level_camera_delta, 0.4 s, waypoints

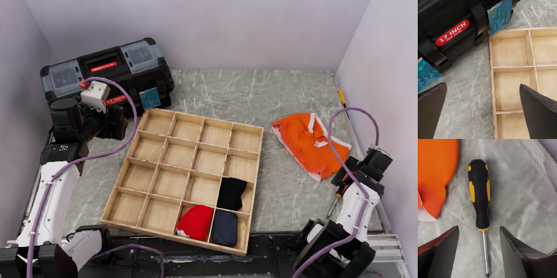R 461 880 369, 36 80 48, 79 1 -62, 50. L -273 725 511, 24 42 87, 96 0 -27, 89. Camera 949, 2 85 52, 100 -2 0

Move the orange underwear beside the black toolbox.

R473437567482481508538 L500500500
